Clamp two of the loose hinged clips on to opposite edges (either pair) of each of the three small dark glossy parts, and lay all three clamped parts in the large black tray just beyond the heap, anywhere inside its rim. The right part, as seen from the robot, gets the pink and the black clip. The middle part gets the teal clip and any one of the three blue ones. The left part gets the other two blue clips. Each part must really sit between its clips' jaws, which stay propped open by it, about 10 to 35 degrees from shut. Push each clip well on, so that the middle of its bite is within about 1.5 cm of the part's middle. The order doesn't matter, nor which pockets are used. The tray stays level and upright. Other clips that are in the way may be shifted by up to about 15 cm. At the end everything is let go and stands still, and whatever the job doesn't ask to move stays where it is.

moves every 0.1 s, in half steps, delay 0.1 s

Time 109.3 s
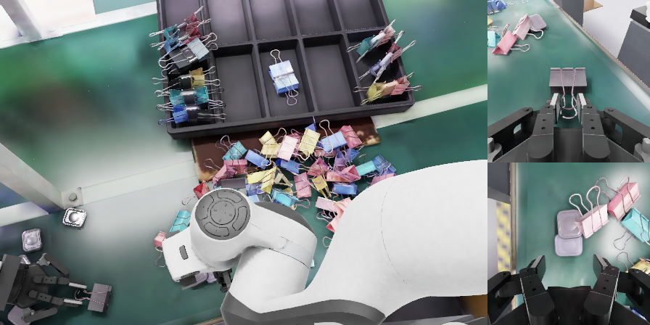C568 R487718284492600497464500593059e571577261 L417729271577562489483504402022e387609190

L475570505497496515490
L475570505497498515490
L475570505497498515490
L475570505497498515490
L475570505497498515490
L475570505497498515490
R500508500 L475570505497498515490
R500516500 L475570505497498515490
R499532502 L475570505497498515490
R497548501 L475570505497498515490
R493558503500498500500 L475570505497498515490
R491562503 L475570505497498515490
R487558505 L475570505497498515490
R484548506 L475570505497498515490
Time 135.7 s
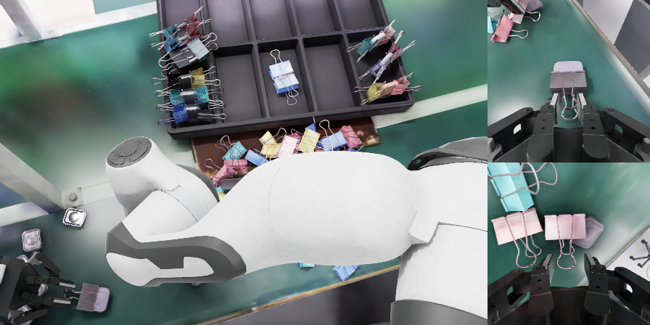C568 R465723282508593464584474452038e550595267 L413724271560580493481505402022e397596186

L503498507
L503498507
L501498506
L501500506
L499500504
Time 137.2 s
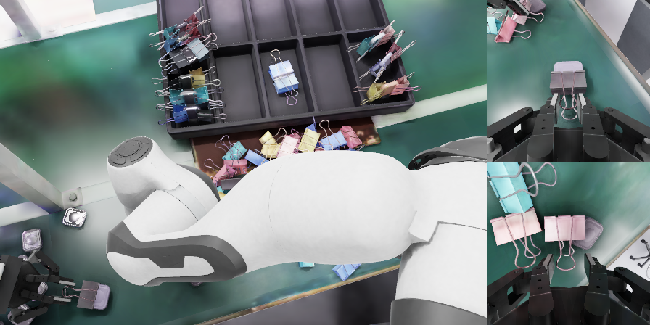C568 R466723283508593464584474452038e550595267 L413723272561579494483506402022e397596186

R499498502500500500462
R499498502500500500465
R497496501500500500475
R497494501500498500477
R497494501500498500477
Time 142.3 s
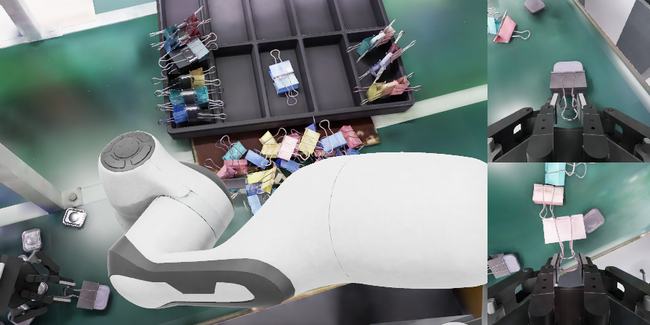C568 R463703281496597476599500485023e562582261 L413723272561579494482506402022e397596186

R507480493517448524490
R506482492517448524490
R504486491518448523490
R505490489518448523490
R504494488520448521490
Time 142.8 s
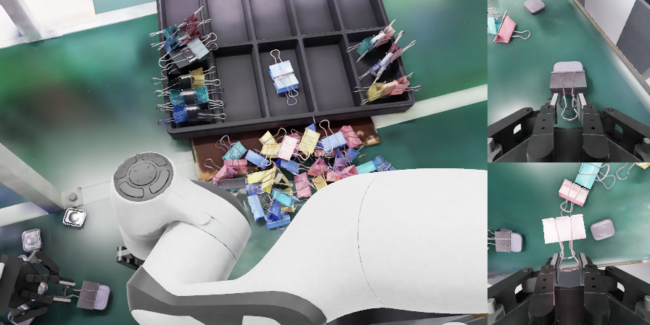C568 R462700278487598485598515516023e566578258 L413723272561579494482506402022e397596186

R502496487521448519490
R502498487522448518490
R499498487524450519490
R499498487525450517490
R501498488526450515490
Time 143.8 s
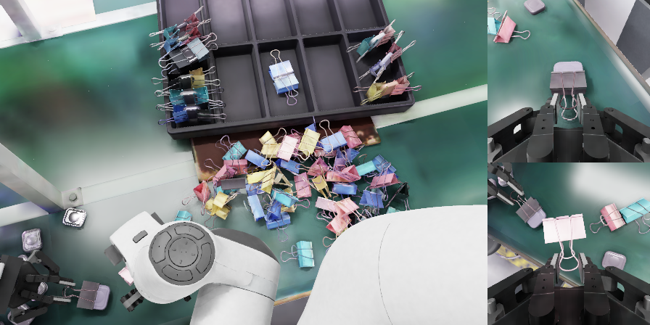C568 R459699271469595502565519573023e570576253 L413724272561579494482506402022e397596186

R495498489530452509490
R496498492533452508490
R496502492531456507490
R495508494531458507490
R494532491527466504490
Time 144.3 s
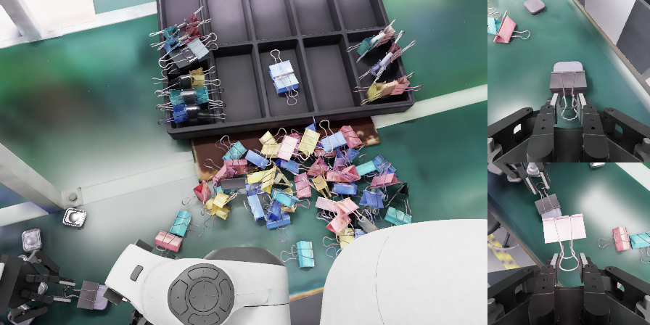C568 R458700267461592510539506592023e568576251 L413724272561579494482506402022e397596186

R491554489522474503490
R488580489513486502490
R483598493507494500490
R480588501
R474582509
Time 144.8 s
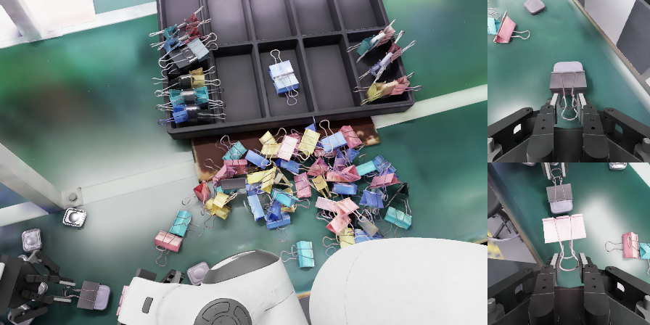C568 R460711262459590512527499596023e562579248 L413724271561579494482506402022e397596186

R469576513
R469564517506502502490
R470554518506500502490
R472540519506500502490
R472528522506502502490
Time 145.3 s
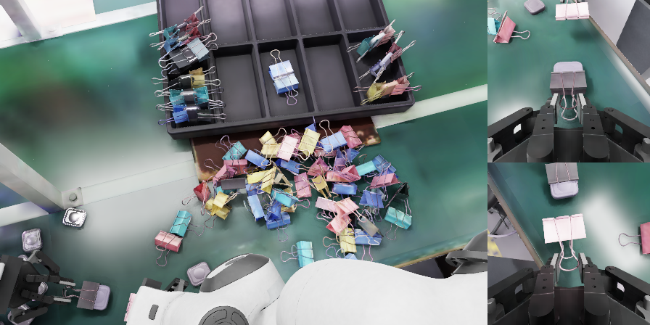C568 R459722261459590511527500596023e553586244 L413724271561579494482506402022e397596186

R471528524506502502490
R471530524506502502490
R468538522506502502490
R465546522506502502490
R465550522507502500490
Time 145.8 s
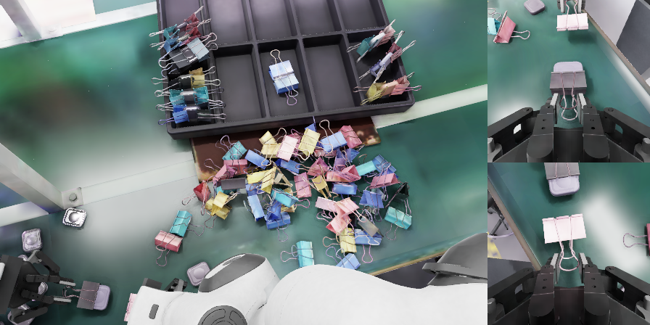C568 R458725261458590511527500596023e549589243 L413724271561579494482506402022e397596186

R464558521508502498490
R465564522507502497490
R468566522507502497490
R472568522505502496490
R476568520505502496490
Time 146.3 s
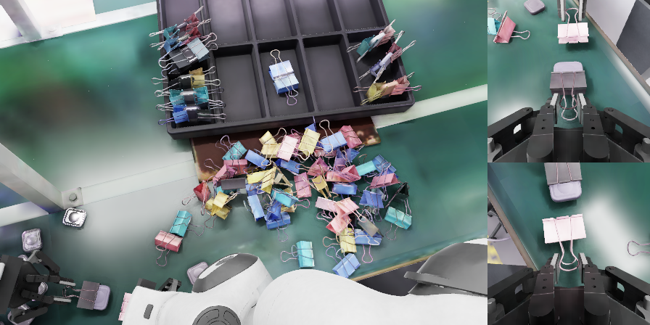C568 R454728262457589512526500596023e546592242 L413724271561579494482506402022e397596186

R481568521505502496490
R485568521505504496490
R489568519505504496490
R492568519506504495490
R494562520506504495490
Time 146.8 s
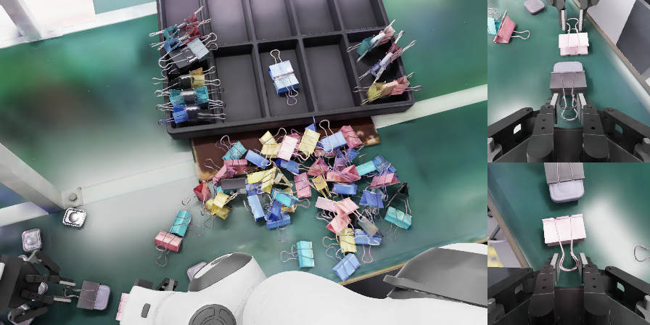C568 R452731262456589511526501597023e543595241 L413724271561579494482506402022e397596186

R494566520506504495490
R494570520506504495490
R495570518506504495490
R495570518507504493490
R495570518507504493490
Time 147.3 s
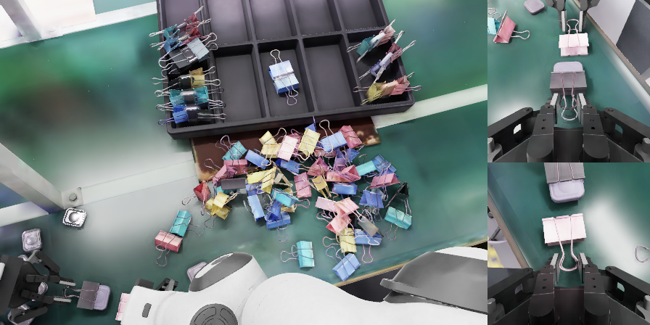C568 R452731262455589511526501597023e543595241 L413724271561579494482506402022e397596186

R495568518507504493490
R495568518507504493490
R495568518507504493490
R495568518506504492490
R495568518506504492490
R495568518506504492490 L504500498
R495568518506504492490 L505502496498500499490
R495568518506504492490 L511504491
R495568518506504492490 L516506487498500496490
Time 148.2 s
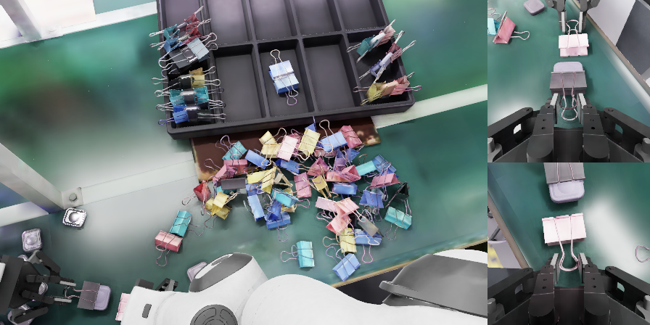C568 R452731262455589511526501597023e543596240 L413724271561579493482506402022e397596186

R495568518506504492490 L523508482496500495490
R495568518506504492490 L526510479496500495490
R495568518506504492490 L530508482
R495568518506504492490 L530508484
R495568518506504492490 L528508491
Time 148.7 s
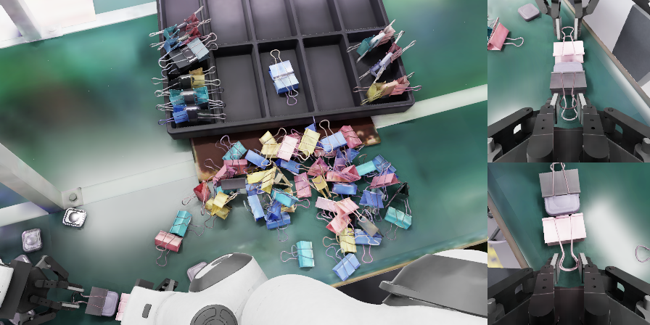C568 R452731262455589511526501597023e543596240 L418725268563577491480505402022e397596186

R495568518506504492490 L526508494
R495568518506504492490 L521506498
R495568518506504492490 L516506499
R494568520506504492490 L507504500500494500490
R495568518506504492490 L502502501499494502490
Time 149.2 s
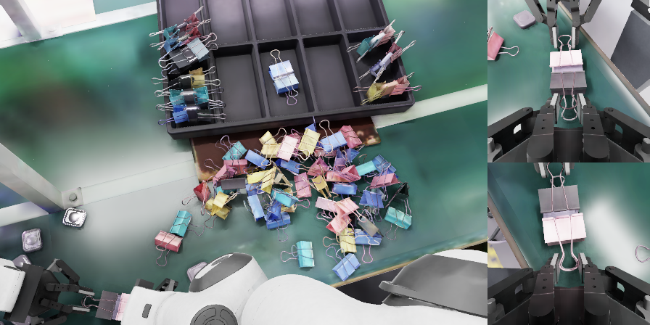C568 R452731262455589511526501597023e543596240 L423726267564576490479505402022e397596186

R496558517505504493490 L499502502501494503490
R498548513503502495490 L501502503501494503490
R500538510503502495490 L501498503501494503490
R502526508 L502494501499494502490
R505514506502502497490 L504482498
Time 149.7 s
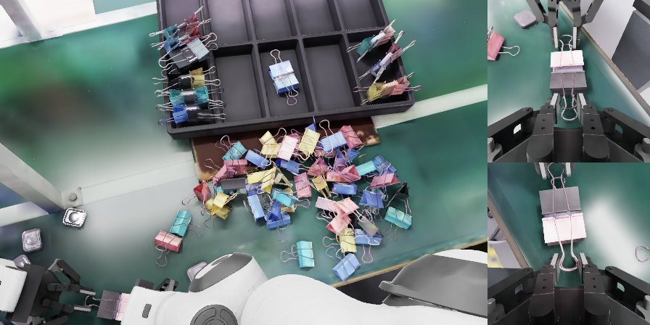C568 R452731262455589511526501597023e543595240 L423726267564577491480505402022e397596186

R509504504 L506472499
R510492502501500498490 L506466502
R510484500 L506464502
R509484501 L504470501
R510486500 L504478501
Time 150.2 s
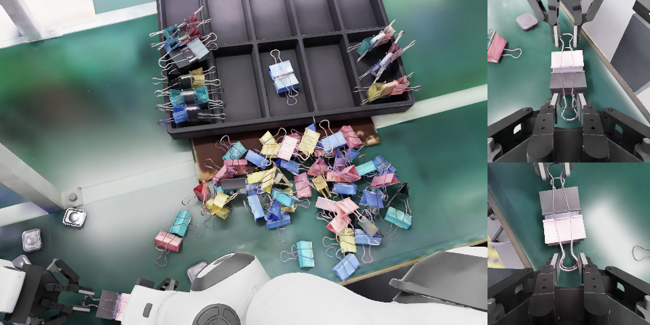C568 R453728262454588511527502596023e545594241 L423723267563577491481505402022e399594184

R509494501 L502484501
R507496505 L501484506
R504496508 L499484509
R503494509 L498484510
R503496509 L499484509
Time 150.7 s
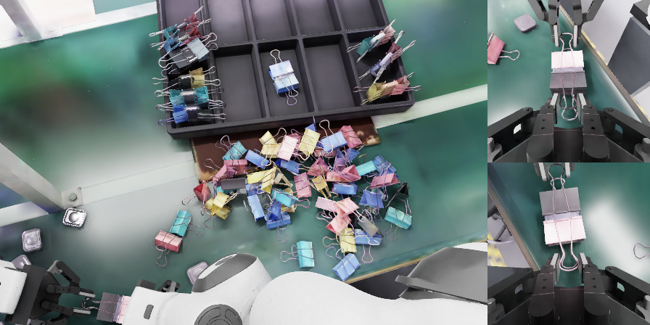C568 R453727261454588510526503596023e546592241 L424722266562578491481503402022e400593184

R504498508 L499488509
R505502506 L500490507
R507504505 L499494504
R506506502 L501496503
R504508501
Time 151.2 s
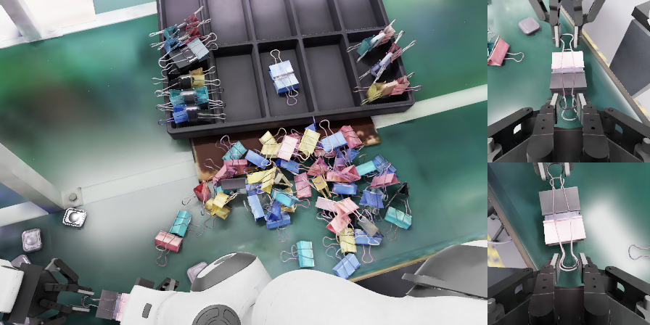C568 R453726262455589512527501596023e546592241 L424721267563577492482504402022e400593183

R504506501
R503506499
R502506501 L496500502
R502504501 L496500502
R502504501 L496502502
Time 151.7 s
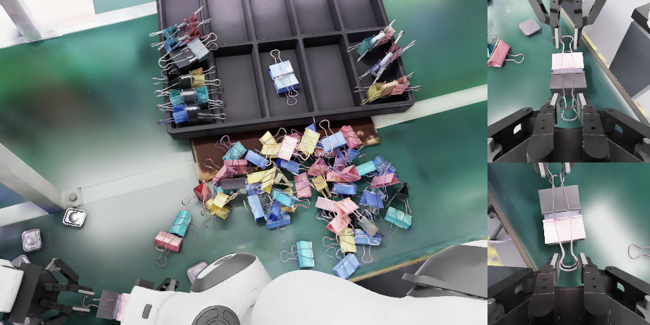C568 R454726262456589512526500597023e546592241 L424720267564577491482504402022e400593183

R502504501 L496502502
R502504501 L496502502502500501518
R502504501 L496502502502500501518
R502504501 L496502502502500501518
R494498501 L501502498500500500511
R489494505 L510506492
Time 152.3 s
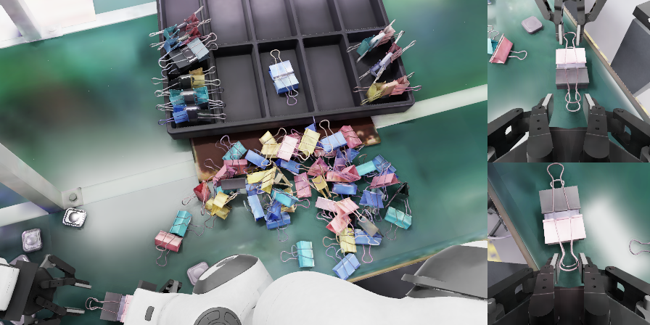C568 R455728261457590512525499597023e546592241 L422720268563577493483505402040e400593183

R489494505 L516506491
R489494505 L514506490
R489494505 L513506492
R489494505 L507506493
R489494505 L502504497
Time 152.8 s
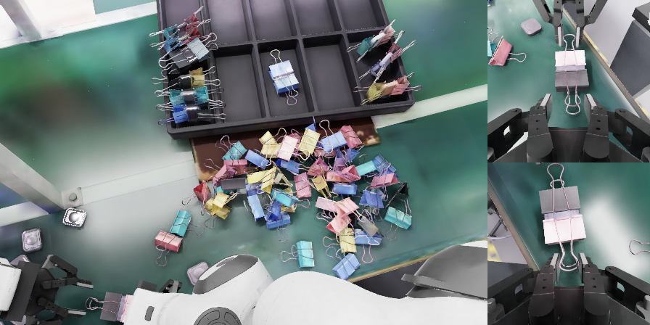C568 R455728261457590512525499597023e546592241 L424720267564577492482505402040e400593183

R489494505 L498504499
R489496502 L497504498
R493498500 L496504499
R496500499 L497504501
L486490503
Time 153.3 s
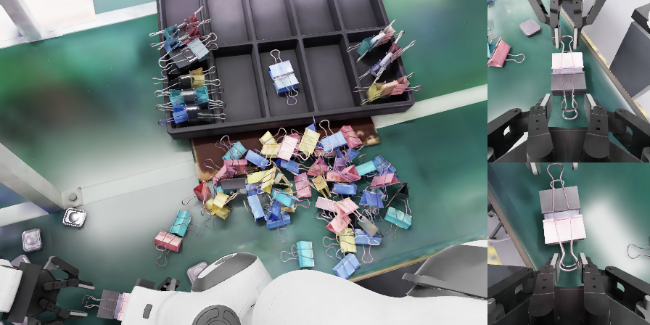C568 R454727262456589512526500597023e546592241 L424720267564576492482504402040e400593183

L478476504
R499490497 L462450505
R499476497 L451426507
R501468498 L451422507
R503444499 L451400507
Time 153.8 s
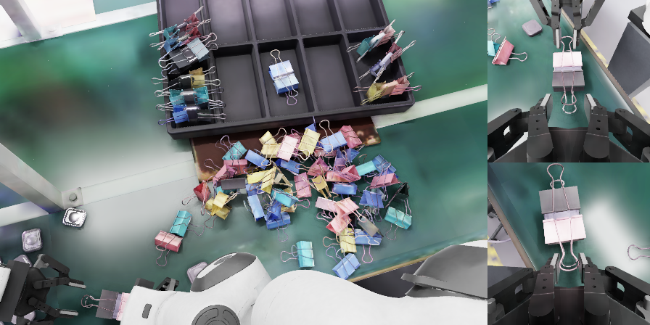C568 R453726262455589512526500597023e547591242 L418714268563577492482505402040e402592180

R507422500 L452384506
R510412502 L459390503
R514410505 L464404502
R524422507502496497490 L480438498
R533436508503498495490 L494462498
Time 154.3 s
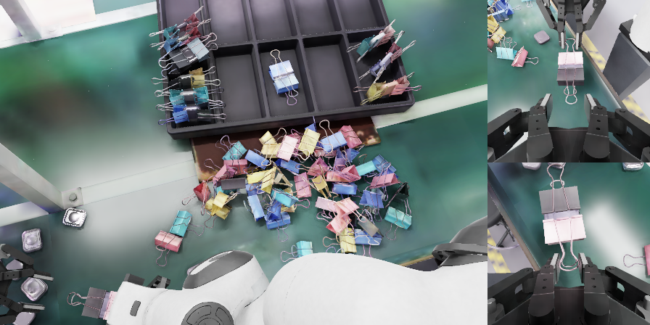C568 R450714262454588511528503596023e554585247 L410698269563577493483505402040e407589175

R543434515501504491490 L502480497
R551424521501508488490 L505486496
R562418533501510488490 L504486498
R573416548501512488490 L504486498
R576434545502510490490 L501488498
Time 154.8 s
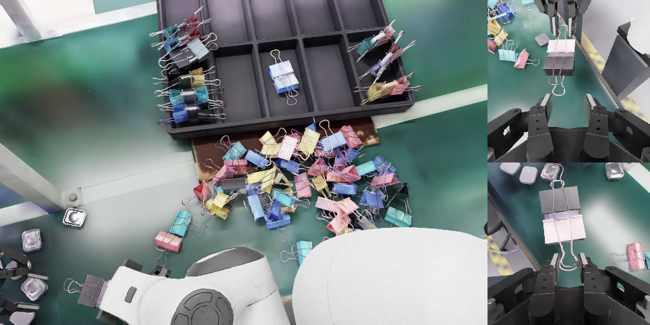C568 R453703266456589512537506593023e563579252 L411696269564576493483505402040e408588176

R586456552502508490490 L506492499499504502500
R591474555501508488490 L514496500
R594484558501508488490 L520500502502504504500
R595488563501508488490 L541504504504504505500
R595490566501510488490 L557510505504504505500
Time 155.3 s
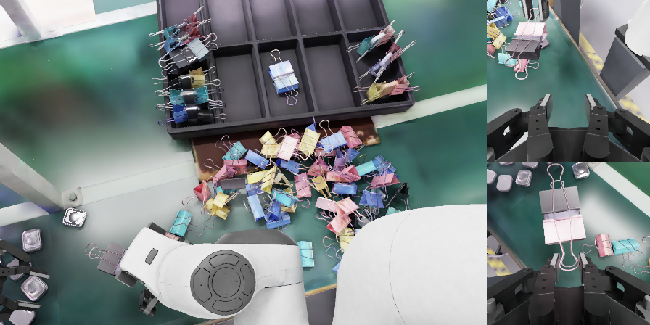C568 R463698279460591514547507588023e573574253 L413694269563577490480504402040e410586177

R597490564501510488490 L569514509505504506500
R578490542501504491490 L554516510505500506500
R576488541501504491490 L563516514507500507500
R578490542501504491490 L573516517506500509500
R584490551500506490490 L590516521508502510500
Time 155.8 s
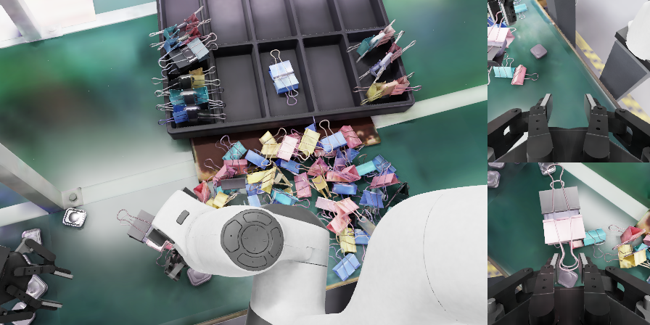C568 R473698291463592516555508583023e578572254 L424695270560579488473506404040e412584177

R571490537501504491490 L572514518506500509500
R575490540502504490490 L577514519508500510500
R576490541501504488490 L578514520509500508500
R584490551500506490490 L589512523510502510500
R572490540500504490490 L571510520509500508500
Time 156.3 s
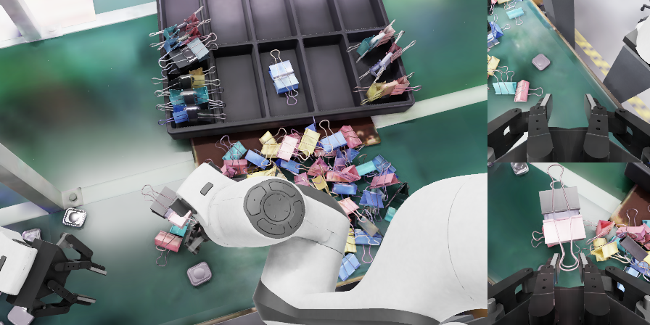C568 R482698302467593517562508578023e582571254 L438697272555582487468507406040e414583178

R575490542501504491490 L576510521509502508500
R577492544500506490490 L582508525509502508500
R584492551500508490490 L594508529509504508500
R571492537500504490490 L578506527507502507500
R572490540500504490490 L583506528509504508500
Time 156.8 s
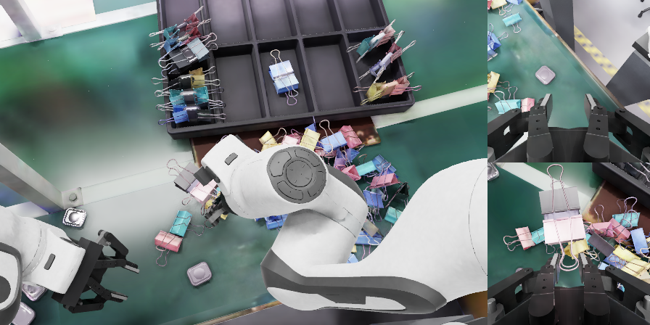C568 R492698313470593519569507572023e584570255 L452698274551585486462508408040e415581180

R575490542500504490490 L584506529509504508500
R581492549498506492490 L596508530510504510500
R568492535498504492490 L577506526507502507500
R571492537498504492490 L582506525507502507500
R573492538498506492490 L586506528507502507500
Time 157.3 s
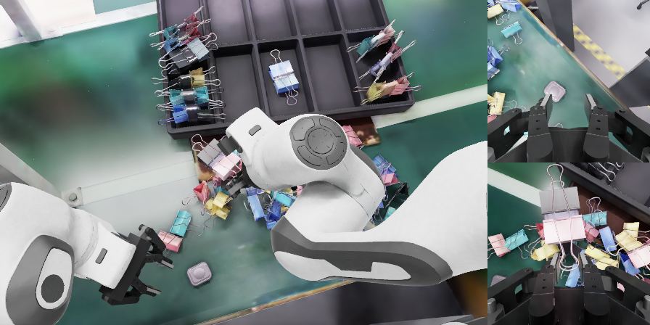C568 R501698324473594521575506566023e587570256 L466700276546588485456508410040e415580187

R577490546498508492490 L596506530509504508500
R565490533498504492490 L579504526508502506500
R565490536498504492490 L582504525507504507500
R565490540498504492490 L587504526507504507500
R571490549498506492490 L597504528509504508500
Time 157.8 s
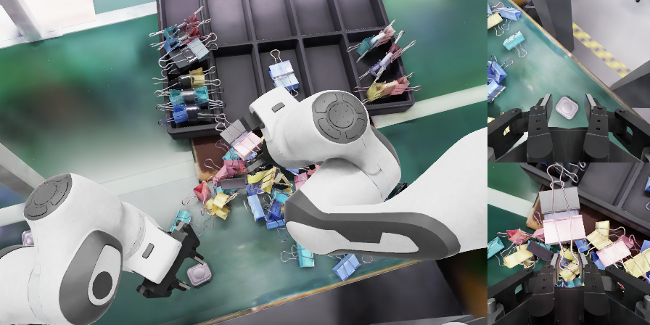C568 R511698334477595523580505559023e588570258 L479701278541590485451508413040e418577197

R557490537498502492490 L579502526508502506500
R558490543497504493490 L580502529507502507500
R559492545497504493490 L585502532507504507500e558478564
R565492554496506492490 L596500537507504507500e570476571
R552496541496504492490 L577500534507502507500
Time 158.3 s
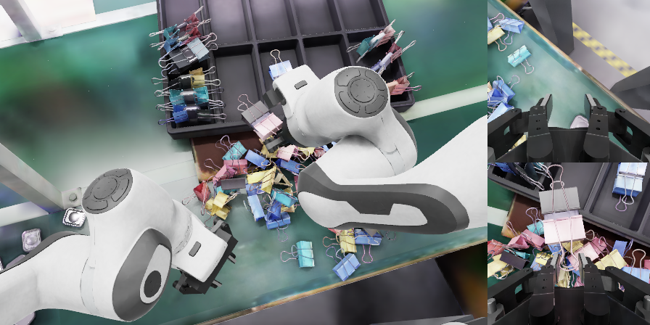C568 R522697345480595525585504552023e590570259 L494702280538591484446507416040e425574207

R552498544496504492490 L578502535509504508500
R553500546497506493490 L581502537509504508500
R559502555497506493490 L596502537509506508500
R548502543497504493490 L575500535507504507500
R552502548496504492490 L577502536507504507500
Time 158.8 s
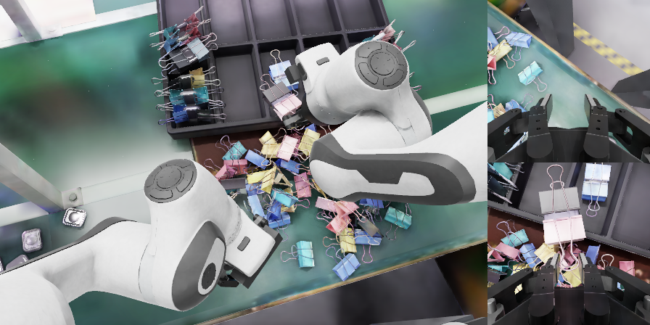C568 R531697355483595527590503544023e591571262 L509703282532593483439506421040e438571216

R552502551496504492490 L579502537507504507500
R559500558496506492490 L590504538508506506500
R547500545496504492490 L571502535508504506500
R550502547496504492490 L569502533510506507500e608494506
R532502527497500493490 L549500531508504506500
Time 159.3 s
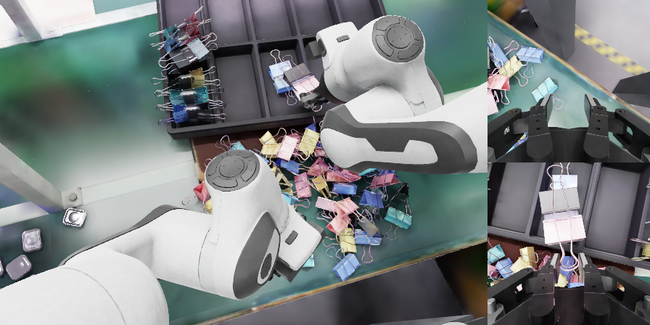C568 R540697366487595527593502536023e591572266 L523704284527595482436504424040e453570222

R539502535497502493490 L559502531508506506500
R549502546497504493490 L573502531507508507500
R543502537497502493490 L565500523504506505500e487522561
R548510543496504492490 L577510519501506506500e468536592
R547520545496506492490 L580524514498506503500
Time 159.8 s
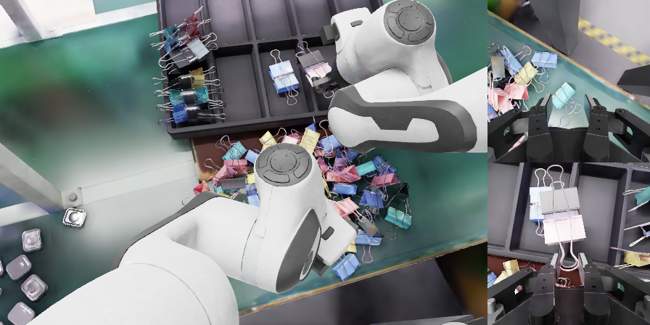C568 R547697374489595529595502530023e591573270 L533703289519597487430504428040e462571226

R547524545496506492490 L582534511493506500500
R537522535497504493490 L568536503491502496500
R529526528497504493490 L559544502488502496500e425584640
R522526520496504495490 L548548501488500496500e422594641
R517526517498504496490 L546550500490500498500
